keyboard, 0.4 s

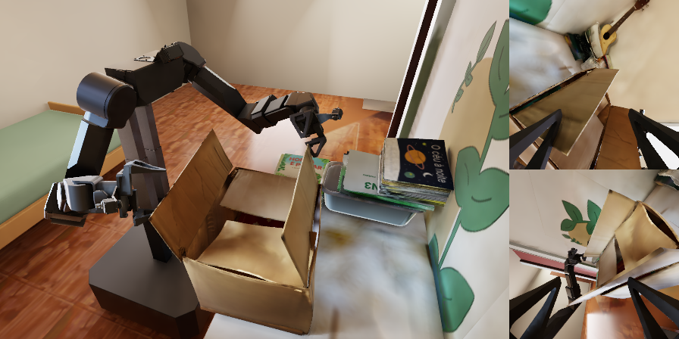R -219 425 531, 98 8 17, -1 93 -37, 98. L 163 419 746, -8 37 -93, -50 -82 -28, 98. Camera 768, 0 56 83, 100 0 0

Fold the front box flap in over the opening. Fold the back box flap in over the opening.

R> d46 s2 k7 j5 x1 L> a36 f19 w1 i5 e3 l5
